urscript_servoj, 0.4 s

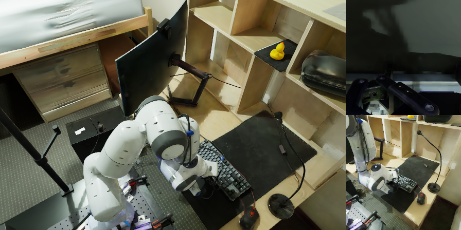R joints -12 31 -3 -151 -16 208 1, 484 -75 5, 42 1 -91, 1 100 1, 88. Camera 13 -425 1139, 37 54 -75, 82 -57 0
servoj([-0.2031, 0.5456, -0.0574, -2.6391, -0.2773, 3.6306, 0.0143])
rq_move(0)

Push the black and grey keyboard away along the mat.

servoj([-0.1983, 0.6418, -0.0196, -2.4536, -0.2260, 3.5997, 0.0043])
